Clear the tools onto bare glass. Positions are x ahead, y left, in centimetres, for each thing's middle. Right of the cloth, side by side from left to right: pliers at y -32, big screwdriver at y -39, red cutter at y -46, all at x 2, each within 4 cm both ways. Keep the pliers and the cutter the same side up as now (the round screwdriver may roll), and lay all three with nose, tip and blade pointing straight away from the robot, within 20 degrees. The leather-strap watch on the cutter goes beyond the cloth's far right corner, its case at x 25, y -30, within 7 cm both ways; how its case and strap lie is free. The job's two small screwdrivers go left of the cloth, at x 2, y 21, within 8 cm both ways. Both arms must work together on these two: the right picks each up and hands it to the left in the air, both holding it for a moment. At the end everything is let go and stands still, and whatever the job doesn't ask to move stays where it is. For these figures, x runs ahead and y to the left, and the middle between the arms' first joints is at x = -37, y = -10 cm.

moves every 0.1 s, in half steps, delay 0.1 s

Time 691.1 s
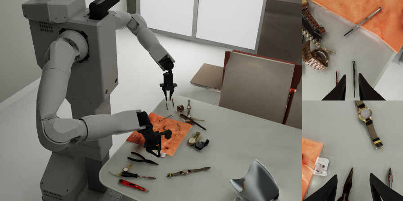C534 R505804576541591492484499401049e400726516 L522808697501594467400500497019e467733806

done
